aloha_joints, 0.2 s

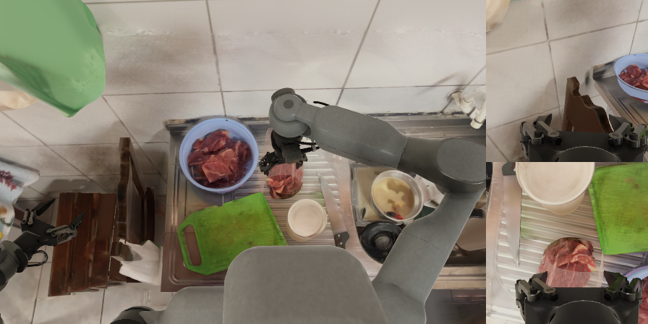R joints 40 55 -79 97 6 40 -82, 425 -103 109, -9 -5 -99, -22 98 -3, 89. L joints 135 -49 -113 -123 -52 34 48, 295 455 233, 75 -30 -59, -37 -93 0, 89. Camera 61 17 1166, 35 0 -94, -1 -100 0
[2.356, -0.851, -1.964, -2.139, -0.913, 0.598, 0.837, 1.00, 0.699, 0.965, -1.372, 1.697, 0.098, 0.704, -1.432, 1.00]

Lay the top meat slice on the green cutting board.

[2.356, -0.851, -1.964, -2.139, -0.913, 0.598, 0.837, 1.00, 0.697, 0.968, -1.374, 1.697, 0.092, 0.712, -1.428, 1.00]
